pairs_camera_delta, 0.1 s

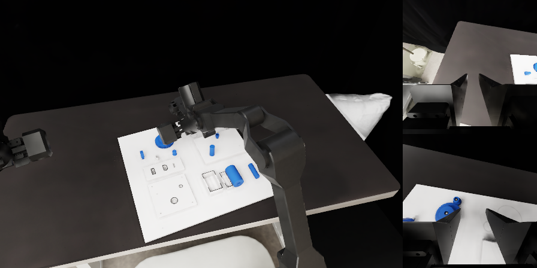R -67 -25 930, -38 6 92, 84 -39 37, 48. L -427 60 646, -25 18 95, 90 -32 29, 22. Camera 708, 0 -69 -72

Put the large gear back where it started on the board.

R: position x=-57 y=+25 z=-18 rotation rx=+0.0 ry=-2.4 rz=-2.6 grip=-1 | L: position x=+0 y=+0 z=+0 rotation rx=+0.0 ry=-0.1 rz=+0.0 grip=+1
